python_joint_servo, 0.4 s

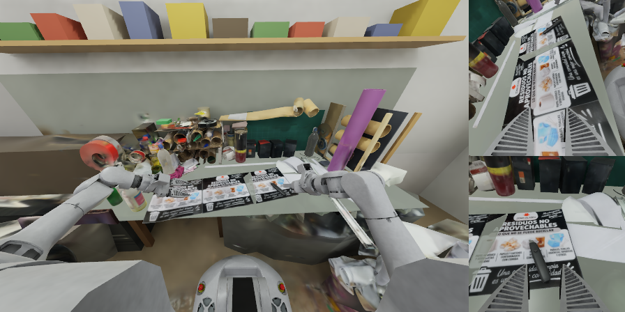R joints -71 -24 8 -127 41 -79 -13, 440 -282 116, 71 8 -70, 12 -99 1, 51. L joints 61 55 7 -75 -6 -23 -66, 413 291 115, 41 -66 -63, -88 -12 -45, 52. Base. Camera -122 25 651, 86 1 -51, 0 -100 -2
right.servo_j([-1.244, -0.422, 0.144, -2.214, 0.710, -1.380, -0.228])
right.gripper.move(0.051)
left.servo_j([1.071, 0.959, 0.122, -1.309, -0.110, -0.398, -1.153])
left.gripper.move(0.052)
base.move(0.000, 0.000, 0.000)

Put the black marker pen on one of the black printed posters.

right.gripper.move(0.052)
base.move(0.019, 0.004, 0.000)
